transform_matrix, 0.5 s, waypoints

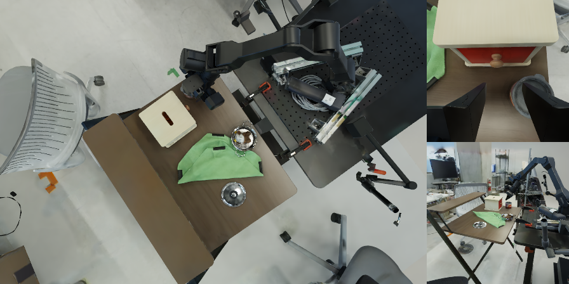R 454 -226 106, 53 6 -84, 7 -100 -3, 41. Camera 505 -14 985, -2 -4 -100, -85 53 0
matrix: 0.842 0.073 0.535 0.454 0.047 -0.997 0.063 -0.226 0.538 -0.028 -0.843 0.106; gripper: 0.041

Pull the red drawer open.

matrix: 0.818 0.074 0.570 0.458 0.044 -0.997 0.066 -0.215 0.573 -0.029 -0.819 0.107; gripper: 0.044
